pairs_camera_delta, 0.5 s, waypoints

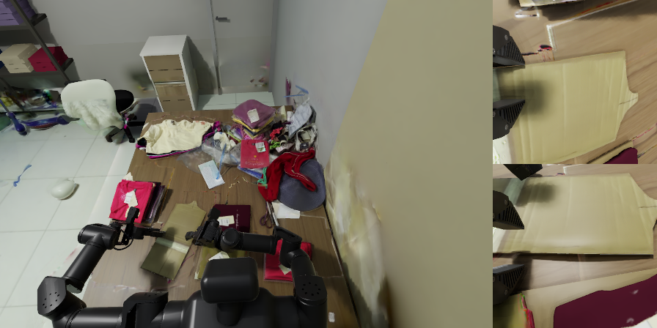R -278 394 1187, -54 40 74, 79 55 28, 45. L -455 364 1217, 48 29 83, 84 11 -52, 44. Camera 1187, -3 -64 -77

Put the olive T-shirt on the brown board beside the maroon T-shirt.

R: position x=-1 y=+4 z=+4 rotation rx=-0.1 ry=-0.2 rz=+0.1 grip=-1 | L: position x=+0 y=+5 z=+6 rotation rx=-0.1 ry=-0.1 rz=+0.1 grip=+1
